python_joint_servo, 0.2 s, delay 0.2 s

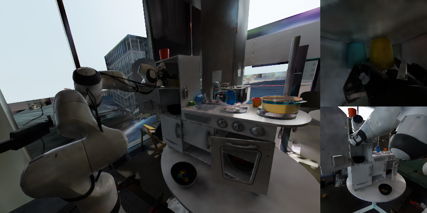R joints -101 -53 90 -97 18 166 37, 796 108 674, 86 -42 -28, 44 90 3, 87. Camera -75 -370 681, 75 61 -24, 60 -79 -11
arm.servo_j([-1.771, -0.927, 1.576, -1.697, 0.315, 2.905, 0.648])
arm.gripper.move(0.087)

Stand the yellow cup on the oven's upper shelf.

arm.servo_j([-1.767, -0.926, 1.571, -1.702, 0.317, 2.903, 0.645])
arm.gripper.move(0.044)
